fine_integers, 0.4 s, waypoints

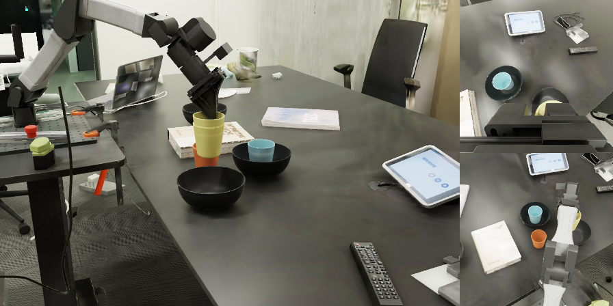R 490 -309 206, 58 -27 -77, -38 -93 5, 5. Camera 246 -1440 556, 23 90 -36, 97 -25 0
49025,-30915,20598,27519,-5136,9880,512

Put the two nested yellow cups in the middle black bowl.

48740,-34738,12727,27782,-4417,10069,0
